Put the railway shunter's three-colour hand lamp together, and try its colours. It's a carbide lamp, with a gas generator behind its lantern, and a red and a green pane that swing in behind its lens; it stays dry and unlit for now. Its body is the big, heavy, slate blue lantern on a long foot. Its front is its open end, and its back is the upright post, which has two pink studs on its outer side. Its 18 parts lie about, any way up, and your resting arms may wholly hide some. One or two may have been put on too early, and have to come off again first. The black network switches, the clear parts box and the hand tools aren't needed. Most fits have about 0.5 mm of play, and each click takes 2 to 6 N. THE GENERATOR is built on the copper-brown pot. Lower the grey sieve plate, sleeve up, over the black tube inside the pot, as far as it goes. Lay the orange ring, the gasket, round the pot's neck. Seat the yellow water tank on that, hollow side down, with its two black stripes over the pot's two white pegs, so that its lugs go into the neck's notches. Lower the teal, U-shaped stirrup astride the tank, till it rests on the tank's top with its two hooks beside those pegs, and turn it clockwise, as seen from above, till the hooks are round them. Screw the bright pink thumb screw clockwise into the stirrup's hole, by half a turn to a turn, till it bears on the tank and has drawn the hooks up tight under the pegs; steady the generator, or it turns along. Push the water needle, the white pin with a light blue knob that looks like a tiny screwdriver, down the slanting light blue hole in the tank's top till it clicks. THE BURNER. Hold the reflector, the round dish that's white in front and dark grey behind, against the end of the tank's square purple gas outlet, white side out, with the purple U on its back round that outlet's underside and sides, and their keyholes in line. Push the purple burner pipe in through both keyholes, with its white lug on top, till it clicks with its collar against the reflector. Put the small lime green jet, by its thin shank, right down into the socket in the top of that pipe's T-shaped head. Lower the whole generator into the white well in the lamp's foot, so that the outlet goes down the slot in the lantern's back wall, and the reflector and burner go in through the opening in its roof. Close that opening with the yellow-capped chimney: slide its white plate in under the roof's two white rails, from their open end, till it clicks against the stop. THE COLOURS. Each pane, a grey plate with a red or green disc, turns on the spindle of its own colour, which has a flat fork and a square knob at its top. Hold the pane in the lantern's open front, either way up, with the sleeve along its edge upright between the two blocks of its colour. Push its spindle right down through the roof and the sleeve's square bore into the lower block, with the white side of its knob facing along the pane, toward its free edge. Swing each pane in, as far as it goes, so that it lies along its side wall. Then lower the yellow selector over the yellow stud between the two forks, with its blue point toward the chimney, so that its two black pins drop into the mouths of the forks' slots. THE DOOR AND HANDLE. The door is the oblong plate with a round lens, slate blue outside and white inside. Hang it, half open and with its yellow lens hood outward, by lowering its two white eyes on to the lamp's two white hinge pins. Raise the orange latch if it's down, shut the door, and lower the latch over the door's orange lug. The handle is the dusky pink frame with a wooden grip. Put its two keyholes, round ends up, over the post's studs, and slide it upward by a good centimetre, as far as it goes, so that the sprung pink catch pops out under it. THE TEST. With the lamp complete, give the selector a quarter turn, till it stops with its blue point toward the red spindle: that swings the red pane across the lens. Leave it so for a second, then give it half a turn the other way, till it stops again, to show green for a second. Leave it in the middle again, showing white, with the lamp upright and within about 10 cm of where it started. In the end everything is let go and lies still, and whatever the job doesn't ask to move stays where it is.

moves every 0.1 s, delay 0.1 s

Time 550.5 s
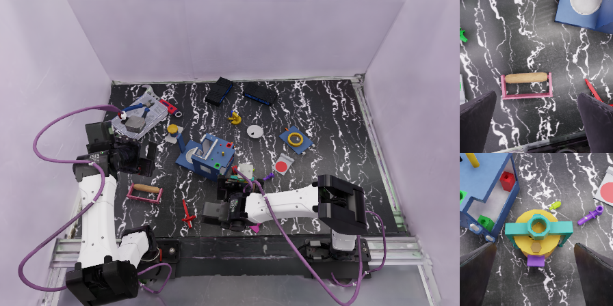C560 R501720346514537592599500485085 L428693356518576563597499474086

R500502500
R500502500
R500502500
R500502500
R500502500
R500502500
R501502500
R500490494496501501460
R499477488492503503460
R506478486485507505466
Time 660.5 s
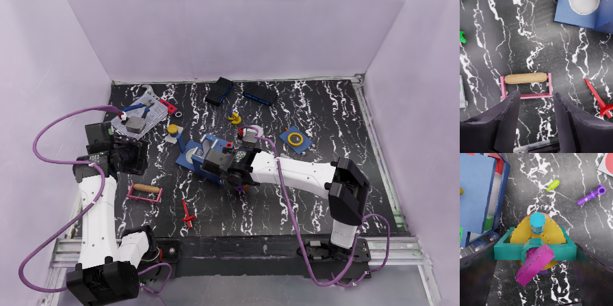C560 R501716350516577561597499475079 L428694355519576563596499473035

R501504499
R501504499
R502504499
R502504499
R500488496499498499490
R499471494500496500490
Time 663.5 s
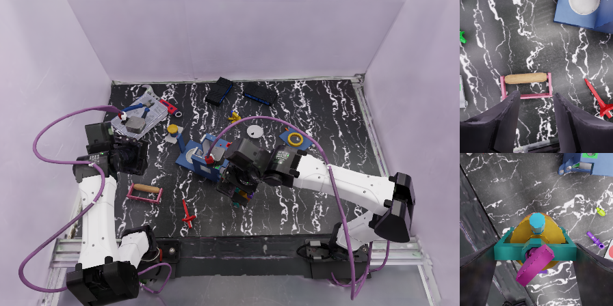C560 R500701330452584525537493592079 L428694355519576563596499473035

R435501505499473513490
R442508504499477514490
R448513503499481514490
R453514502498485515490
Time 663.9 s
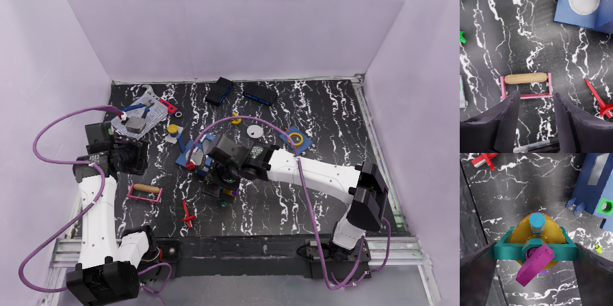C560 R489708334449585515519494598079 L428694355519576563596499473035

R462517498498488514490
R472520495497490512490
R479518492497491511490
R479512492497492511490
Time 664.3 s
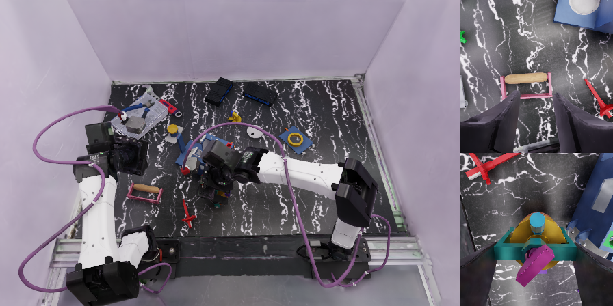C560 R484716335446583514514493599079 L428694355519576563596499473035

R477506493497492512490
R476503494497492512490
R476498493497492512490
R478499493496492511490
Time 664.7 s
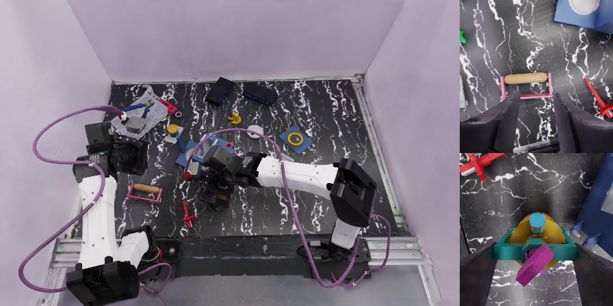C560 R485722335446583513513493599079 L428694355519576563596499473035

R479499492496492511490
R479499492496493510490
R480501492496493510490
R480501492496493510490
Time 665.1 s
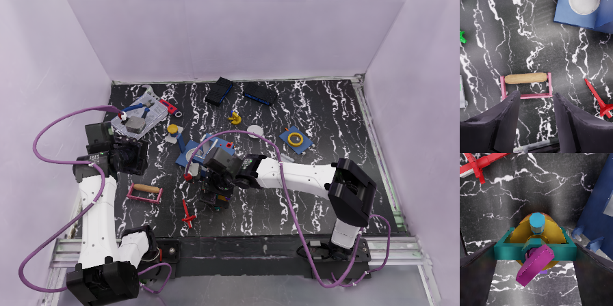C560 R484724335445583513513493599079 L428694355519576563596499473035

R480501492496493510490
R482501492496493509490
R484501491495493507490
R485501490495493507490
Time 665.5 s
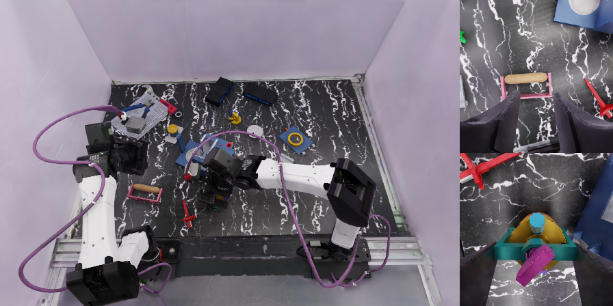C560 R483724336443581514513492599079 L428694355519576563596499473035

R485501490495493506490
R485501490495493506490
R486501491495493506490
R489501491495494505490
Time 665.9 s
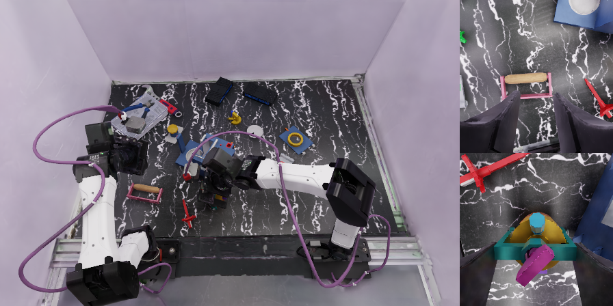C560 R481724336441580513512492599079 L428694355519576563596499473035

R493500491495495503490
R496501492496497502490
R496500492496497502490
R497500494498498501490
